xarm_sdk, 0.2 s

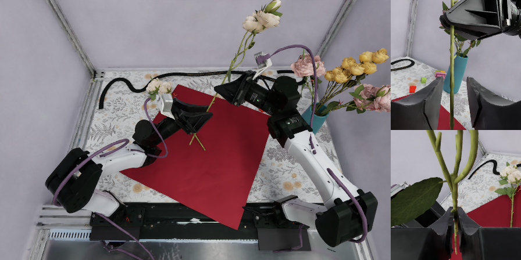R 317 -67 391, 59 80 4, 68 -47 -56, 3. L 277 -26 323, 41 -82 40, -91 -32 28, 33. Camera -152 -15 950, 49 3 -87, 2 -100 -3
right.set_servo_cartesian([317.1, -67.2, 391.3, -85.6, -55.6, -40.1])
right.set_gripper_position(30)
left.set_servo_cartesian([276.8, -26.1, 323.3, 35.5, -60.9, 77.4])
left.set_gripper_position(311)

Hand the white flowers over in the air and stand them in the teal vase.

right.set_servo_cartesian([316.4, -67.4, 390.9, -85.9, -55.2, -39.8])
right.set_gripper_position(0)
left.set_servo_cartesian([275.3, -11.6, 333.6, 37.0, -60.7, 76.0])
left.set_gripper_position(326)
